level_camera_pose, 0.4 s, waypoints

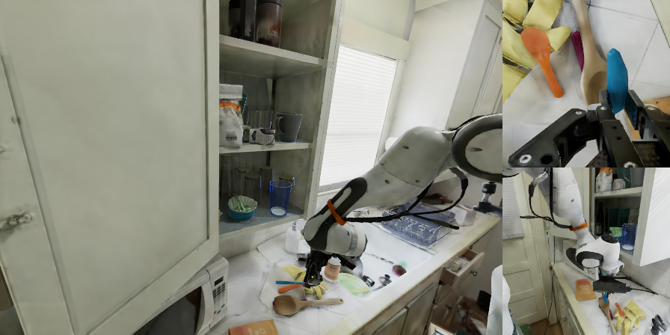R 247 617 628, -21 98 3, -8 1 -100, 22. Camera 943, 1 26 97, 100 -5 0
R562654407479598503492501400022

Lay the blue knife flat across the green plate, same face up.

R605652418476597499506500400000
